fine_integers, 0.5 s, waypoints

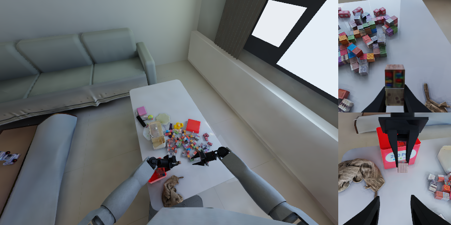R 372 -107 209, -13 87 -47, 99 14 0, 37. L 372 10 148, 11 -82 -56, -99 -12 -1, 19. Base. Camera 162 59 1059, 61 0 -80, 0 -100 -1
37190,-10740,20897,-14272,-16476,-8548,3702,37156,978,14818,17511,-15509,9334,1941,0,0,0

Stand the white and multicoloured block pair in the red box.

37002,-6938,19455,-14272,-16476,-8548,3715,36104,1781,15680,17042,-14961,9837,1123,0,0,1
